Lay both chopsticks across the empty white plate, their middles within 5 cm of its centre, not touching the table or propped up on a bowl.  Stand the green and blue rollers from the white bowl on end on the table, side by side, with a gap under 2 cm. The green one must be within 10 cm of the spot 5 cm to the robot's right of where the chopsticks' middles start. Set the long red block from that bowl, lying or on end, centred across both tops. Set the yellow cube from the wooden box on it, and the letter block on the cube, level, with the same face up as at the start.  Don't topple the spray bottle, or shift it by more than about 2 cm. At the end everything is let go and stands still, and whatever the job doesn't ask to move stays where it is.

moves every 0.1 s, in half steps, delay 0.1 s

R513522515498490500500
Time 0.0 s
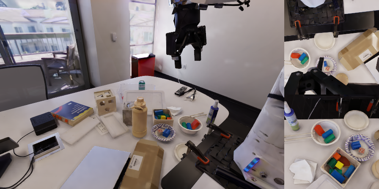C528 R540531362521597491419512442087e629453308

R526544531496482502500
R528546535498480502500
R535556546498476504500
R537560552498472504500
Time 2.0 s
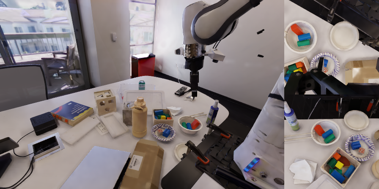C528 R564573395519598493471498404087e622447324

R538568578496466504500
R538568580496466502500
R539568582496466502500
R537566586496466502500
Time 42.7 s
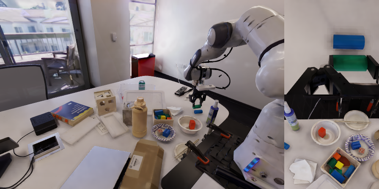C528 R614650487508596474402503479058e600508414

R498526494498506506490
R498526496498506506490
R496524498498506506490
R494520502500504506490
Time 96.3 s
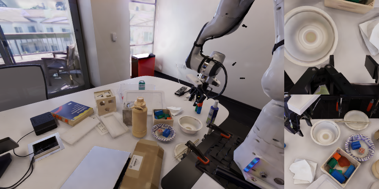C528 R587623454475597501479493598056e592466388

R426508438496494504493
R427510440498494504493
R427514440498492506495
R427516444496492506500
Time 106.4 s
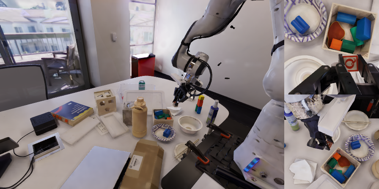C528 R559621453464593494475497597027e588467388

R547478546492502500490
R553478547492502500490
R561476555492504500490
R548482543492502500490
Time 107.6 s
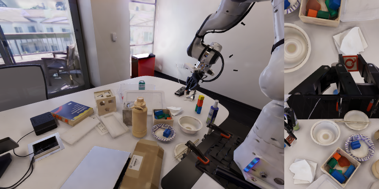C528 R583610476462593497483496598027e597469392

R566512534490500497490
R572514534490500497490
R582512538492502496490
R566514528492500496490
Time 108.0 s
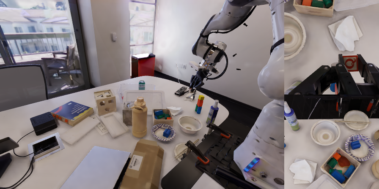C528 R593609481462593498485496599027e600471394

R567516520492498496490
R563520513492496496490
R563522511492494498490
R560522507492492498490
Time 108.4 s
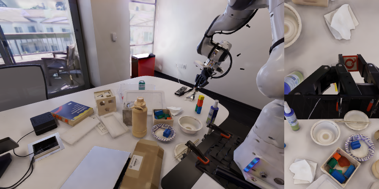C528 R602609485462593499489497599027e603473397

R546520503492492498490
R538522500492492496490
R532522496492492496490
R528522492492492496490
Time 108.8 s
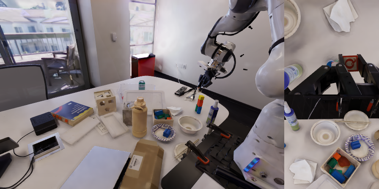C528 R609610486462593499489497599027e605475398

R530522490492492498490
R530520490492492498490
R530520490492492498490
R530520490494492498490
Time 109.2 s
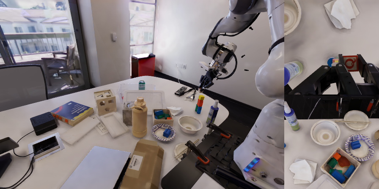C528 R611611486462593498489497599027e606475399

R524518491494492498490
R518516491492492498490
R514514493492492498490
R510514493492492498490
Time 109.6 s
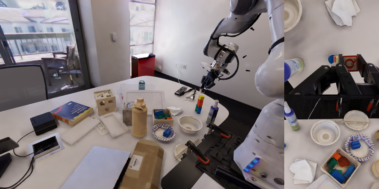C528 R614612486462592498489497599027e607476399

R510514493494492496490
R510514493494492496490
R510514495494494496490
R506510498496496498490
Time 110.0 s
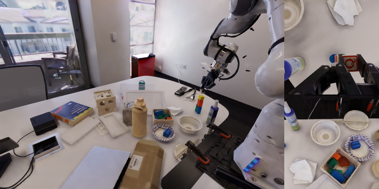C528 R614612485463593496487499599027e607477400

R502506500
hold
hold
R498496498
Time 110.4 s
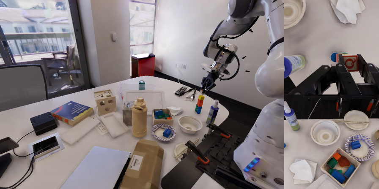C528 R615614485463593494485500599027e607478401

R498496498
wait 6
R500504498
R500510498
R502516498500504500490
R502522498
R502522498
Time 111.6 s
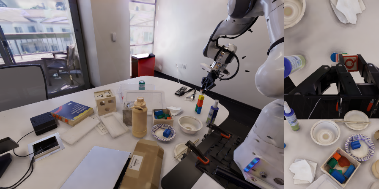C528 R615614485463593494485500599027e606478401

R502524500
R502524502
R502520504
R500516506
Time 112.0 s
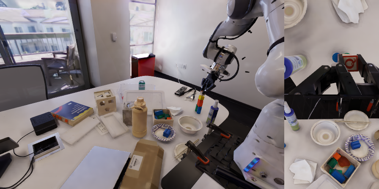C528 R615616484464593493485502599027e606479402

R500514508504504500490
R501512510504504500490
R500512508
R498508506
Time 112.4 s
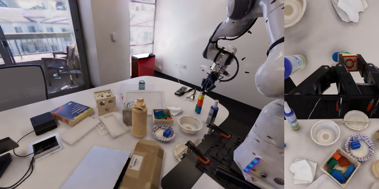C528 R615617484464593494486501599027e606479402

R498506504
R498502502
hold
hold
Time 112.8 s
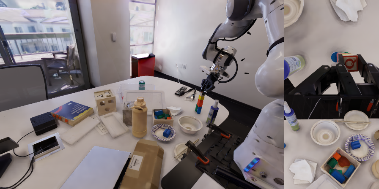C528 R615618485464593495487501599027e606480402

hold
hold
hold
hold
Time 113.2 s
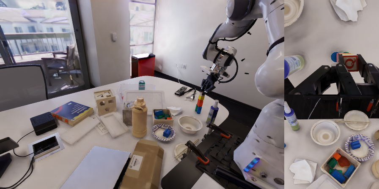C528 R615618485464593495487500599027e607480402

hold
R498496500500500500526
R498496500500500500526
R498496500500500500526
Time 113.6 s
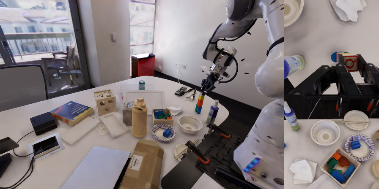C528 R615618485464593495487500599031e607480402

R498496500500500500517
R500484500500500500507
R500470498
R500456498
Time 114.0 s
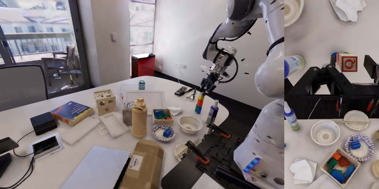C528 R615618485464593495487500599053e607480402

R500446494
R499428488
R499414480
R503408476492502498500
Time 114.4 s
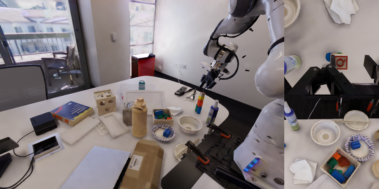C528 R615611488463593498486497599053e607477400

R503408474492502496500
R502436472492502496500
R502464470492500496500
R502488468490500497500
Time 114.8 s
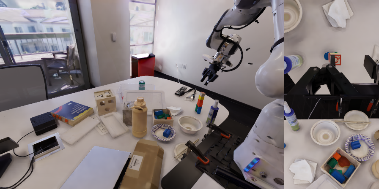C528 R615598489462592499487495599053e607471395

R504500468490500497500
R504504472490500495500
R505502474490500495500
R503498480492502496500
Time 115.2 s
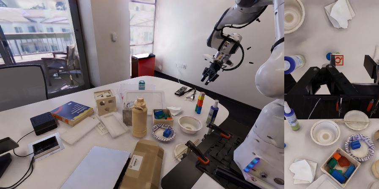C528 R615598487462593497486497599053e607470394

R499496488
R500494494
R500496498
hold
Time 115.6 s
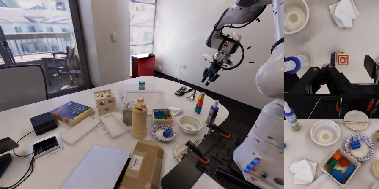C528 R615598485463593495487500599053e606470394

hold
hold
hold
hold
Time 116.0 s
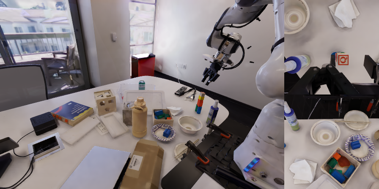C528 R615598485463593495487500599053e606470394

hold
hold
hold
hold
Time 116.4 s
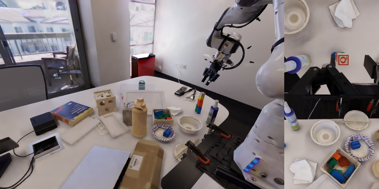C528 R615598485463593495487500599053e606470394

hold
hold
hold
hold
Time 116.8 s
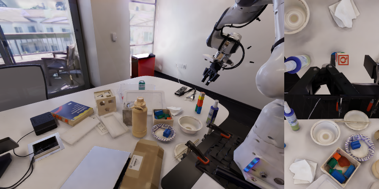C528 R615598485463593495487500599053e606470394

done
